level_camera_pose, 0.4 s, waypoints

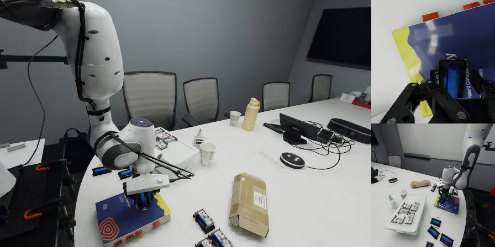R -118 600 502, 0 100 0, -95 0 -32, 61. Camera 664, 4 45 89, 100 -8 0
R470650375500600500405500468061

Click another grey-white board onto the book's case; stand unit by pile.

R470638385500600500403500477060
